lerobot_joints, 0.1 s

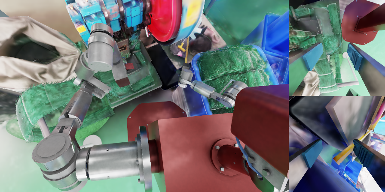R joints -63 104 50 -31 -49 54 -3, 495 -231 -155, 63 -37 -68, 69 -14 71, 64. L joints -139 -92 133 -125 -65 143 -17, 309 217 222, 2 -8 -100, -98 -22 0, 52. Camera 68 177 804, 24 -7 -97, -10 -99 5
{"right_j1.pos": -63.5, "right_j2.pos": 103.8, "right_j3.pos": 50.4, "right_j4.pos": -31.1, "right_j5.pos": -48.8, "right_j6.pos": 54.3, "right_j7.pos": -3.5, "right_grip.pos": 86, "left_j1.pos": -139.2, "left_j2.pos": -92.3, "left_j3.pos": 133.1, "left_j4.pos": -125.0, "left_j5.pos": -64.6, "left_j6.pos": 142.8, "left_j7.pos": -17.1, "left_grip.pos": 71}

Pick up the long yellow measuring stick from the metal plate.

{"right_j1.pos": -64.4, "right_j2.pos": 105.7, "right_j3.pos": 48.2, "right_j4.pos": -25.3, "right_j5.pos": -59.2, "right_j6.pos": 53.5, "right_j7.pos": 5.6, "right_grip.pos": 72, "left_j1.pos": -139.2, "left_j2.pos": -92.3, "left_j3.pos": 133.1, "left_j4.pos": -125.0, "left_j5.pos": -64.6, "left_j6.pos": 142.8, "left_j7.pos": -17.1, "left_grip.pos": 71}
